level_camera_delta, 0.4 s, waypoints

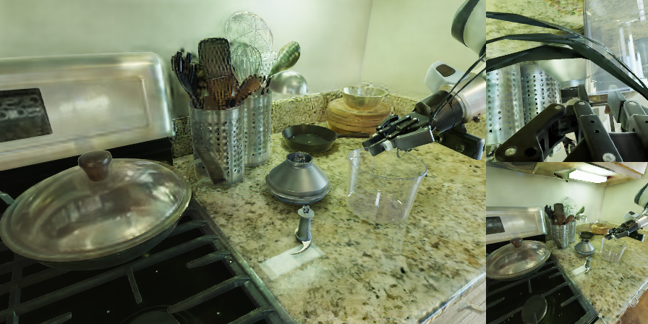R 260 256 566, -87 48 -10, 6 -11 -99, 27. Camera 366, -1 45 89, 100 1 0

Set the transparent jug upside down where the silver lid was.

R497504511503500503501
